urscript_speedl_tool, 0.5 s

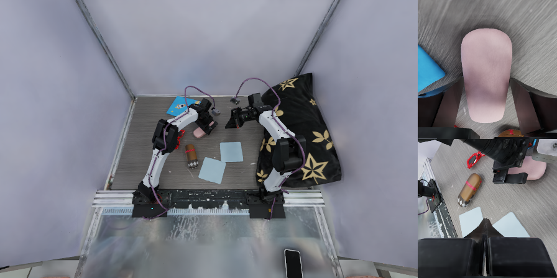R 93 766 527, -84 51 18, 47 53 70, 0. L -36 938 621, 29 92 24, 64 0 -77, 81. Camera 954, -1 87 50, 100 1 0

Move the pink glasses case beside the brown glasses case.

speedl(in_tool([0.000, 0.000, 0.000, 0.00, 0.00, 0.00]), a=5) # right
rq_move(255) # right
speedl(in_tool([-0.001, 0.000, 0.001, 0.00, -0.01, 0.00]), a=5) # left
rq_move(22) # left
